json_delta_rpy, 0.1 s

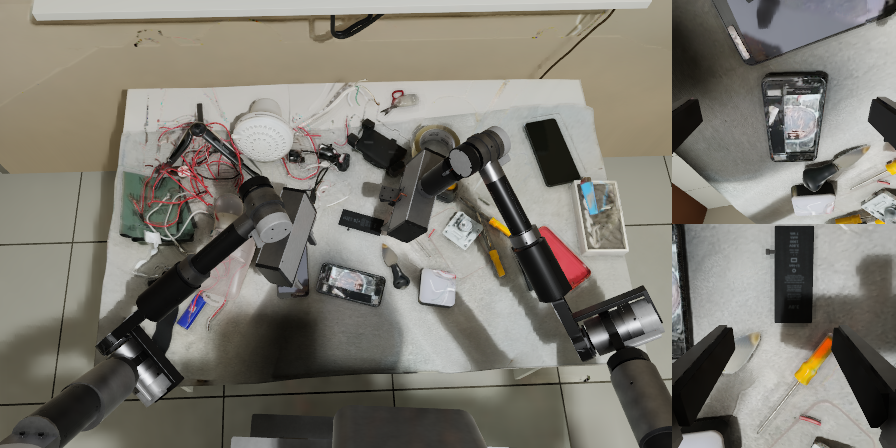R 548 -43 102, 8 31 -95, 97 -23 0, 48. L 439 119 102, -5 -22 -97, 97 -23 1, 82. Camera 58 59 1228, 38 0 -92, 5 -100 2

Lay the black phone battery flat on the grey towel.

{"right": {"position": {"x": 0.6, "y": -1.4, "z": 0.8}, "rotation": {"roll": -0.4, "pitch": -0.2, "yaw": 0.3}, "grip": 0.58}, "left": {"position": {"x": -0.2, "y": -0.1, "z": -0.9}}}
